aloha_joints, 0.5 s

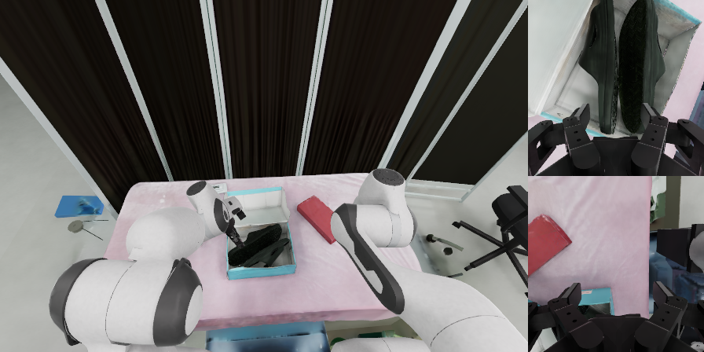R joints -1 -42 -1 -154 0 112 45, 326 -259 321, 0 2 -100, -100 3 0, 85. L joints -6 -2 -4 -145 -30 140 29, 437 124 162, -4 -32 -95, -86 -47 20, 61. Camera -57 38 1090, 66 -2 -75, -3 -100 0
[-0.106, -0.032, -0.067, -2.530, -0.531, 2.437, 0.504, 0.72, -0.014, -0.728, -0.018, -2.679, 0.006, 1.952, 0.780, 1.00]

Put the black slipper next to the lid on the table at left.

[-0.112, -0.003, -0.072, -2.516, -0.548, 2.453, 0.491, 0.72, -0.014, -0.728, -0.018, -2.679, 0.006, 1.952, 0.780, 1.00]
